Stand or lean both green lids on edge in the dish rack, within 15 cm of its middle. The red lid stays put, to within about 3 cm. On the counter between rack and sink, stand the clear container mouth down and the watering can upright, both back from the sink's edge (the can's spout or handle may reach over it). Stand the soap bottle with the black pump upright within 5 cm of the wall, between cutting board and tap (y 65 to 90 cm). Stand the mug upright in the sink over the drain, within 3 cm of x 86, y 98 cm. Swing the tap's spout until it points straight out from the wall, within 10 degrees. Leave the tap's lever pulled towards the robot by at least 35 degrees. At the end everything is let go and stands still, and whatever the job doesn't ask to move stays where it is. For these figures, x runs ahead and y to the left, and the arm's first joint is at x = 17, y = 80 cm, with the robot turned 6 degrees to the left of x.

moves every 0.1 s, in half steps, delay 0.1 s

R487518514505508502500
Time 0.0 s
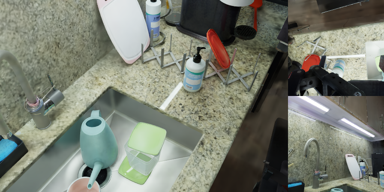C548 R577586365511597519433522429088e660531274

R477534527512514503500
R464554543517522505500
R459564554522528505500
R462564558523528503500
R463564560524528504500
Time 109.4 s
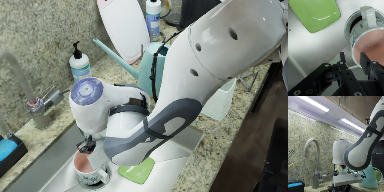C548 R468689362497598520417509445031e561556324

R543516491516456472500
R539512495517456470505
R538512499515454470505
R535514500515454470500
R534516502514454469500
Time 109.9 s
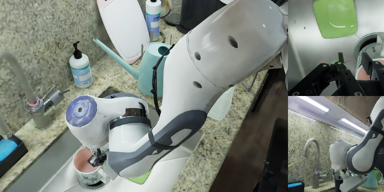C548 R476692358510596526438527426036e560556322

R532518501514456469500
R530522502512456468500
R525522502512456468500
R523522501510456467500
R521522503508456466500
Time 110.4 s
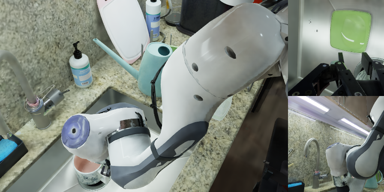C548 R484695356522591534467540414036e559557319

R518522504507456468500
R518522504505456467500
R518522504506458466500
R518522504504458465500
R516522503504458465500
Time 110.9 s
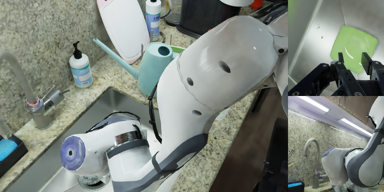C548 R492697355533585541499544410036e557559317

R514524502503460464500
R514524504503460464500
R509526504501460463500
R507526503501462463500
R504528502499462462500
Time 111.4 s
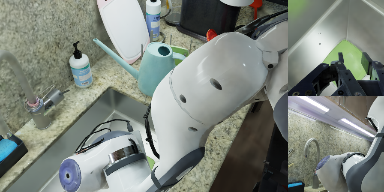C548 R499700353543577547531537412036e554563315

R499530502499464462500
R495532502497464462500
R490534502498466460500
R486538503496466459500
R481540503497468462500
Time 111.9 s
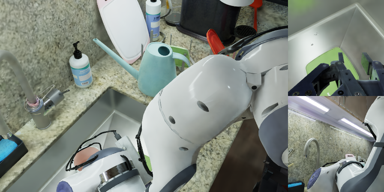C548 R504703351553567553556520419036e551570313

R478536506499476473500
R477534507501480478500
R476530511501482483500
R476530511503482484500
R476524511505486489500
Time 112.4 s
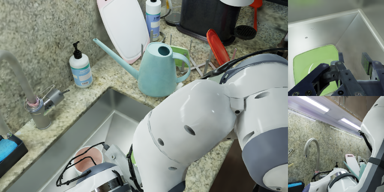C548 R505707349559559556567503426036e547580311

R477526512505488493500
R477526512504490495500
R478528515504490495500
R478522515505490498500
R479518513506492501500
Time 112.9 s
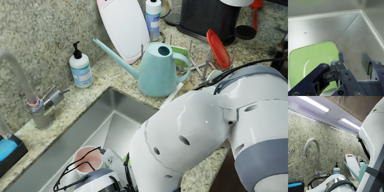C548 R505710349561556557570497428036e546584310

R479514513507492503500
R477510512507492503500
R477508512507492503500
R478508510507494503500
R483510508507494503500
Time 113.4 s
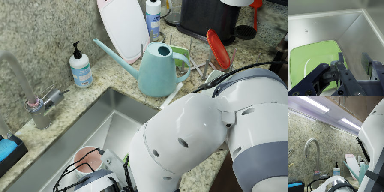C548 R504711350560555558571497430036e546586310

R489508506505498502500
R496506505
hold
hold
hold
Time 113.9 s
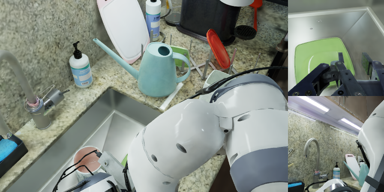C548 R502713351558555560572499431036e545589309

hold
hold
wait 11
R504504500
R507508503
R508512506
